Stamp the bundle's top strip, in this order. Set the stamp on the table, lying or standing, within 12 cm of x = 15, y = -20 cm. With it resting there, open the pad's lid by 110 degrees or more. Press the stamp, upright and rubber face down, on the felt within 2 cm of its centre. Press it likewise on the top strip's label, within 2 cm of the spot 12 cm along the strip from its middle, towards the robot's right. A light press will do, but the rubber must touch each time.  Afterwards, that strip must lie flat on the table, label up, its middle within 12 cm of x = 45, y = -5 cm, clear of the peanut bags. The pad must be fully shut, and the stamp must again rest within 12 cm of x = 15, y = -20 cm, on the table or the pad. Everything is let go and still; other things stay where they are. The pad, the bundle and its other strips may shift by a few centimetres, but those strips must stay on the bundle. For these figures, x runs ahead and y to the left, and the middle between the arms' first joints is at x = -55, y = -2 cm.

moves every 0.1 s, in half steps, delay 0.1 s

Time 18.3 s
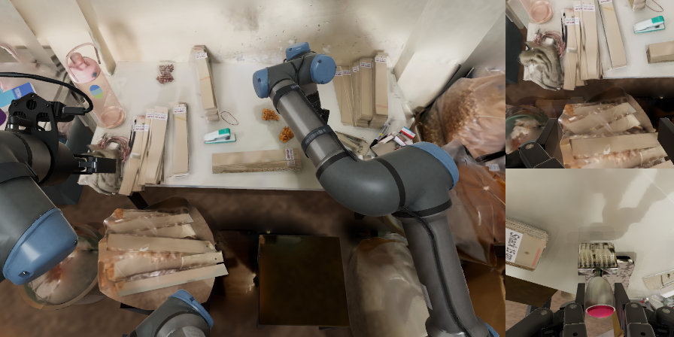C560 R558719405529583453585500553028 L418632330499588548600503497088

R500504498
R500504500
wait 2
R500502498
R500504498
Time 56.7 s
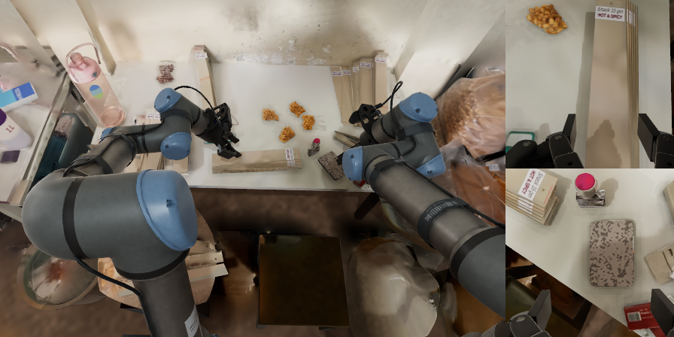C560 R577708381475596515585514552087 L492720396560580502513493401058

L526528498500506498500
L508506499
hold
hold
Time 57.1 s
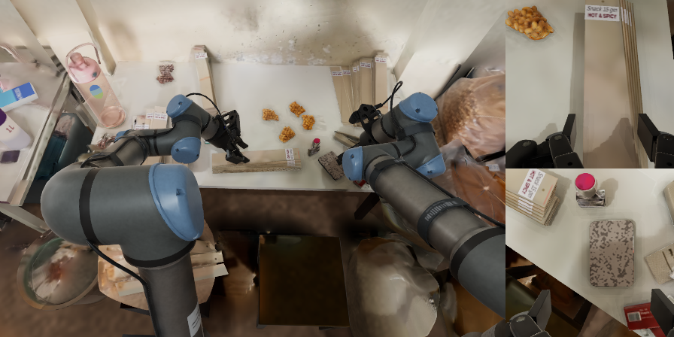C560 R577708381475596515585514552087 L497725395562579499508493401058

hold
L500504498
L500506498
L500506498
L500504498
L500504498
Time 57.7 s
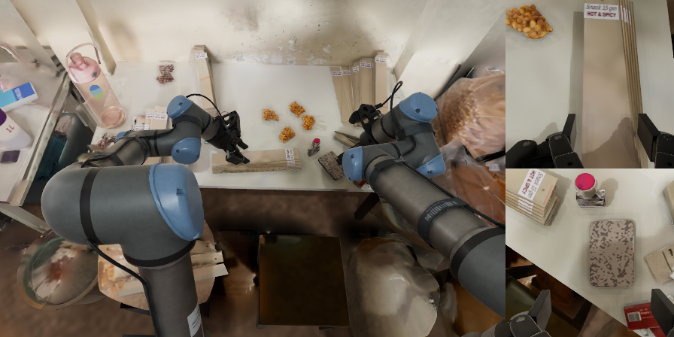C560 R577708381475596515585514552087 L497726395561579499508493401058

L500506500
L500506502
L500506502
L500506502
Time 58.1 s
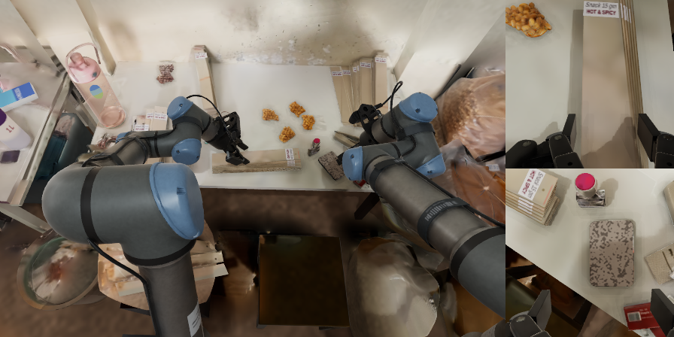C560 R577708381475596515585514552087 L497727395561579499508493401058

L500506502
hold
L500502502
L500504502
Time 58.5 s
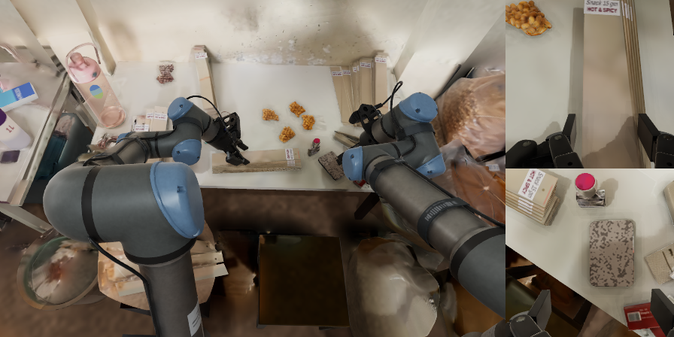C560 R577708381475596515585514552087 L497728395561579499508493401058

L500504502
L500506502
L500504502
L500506502
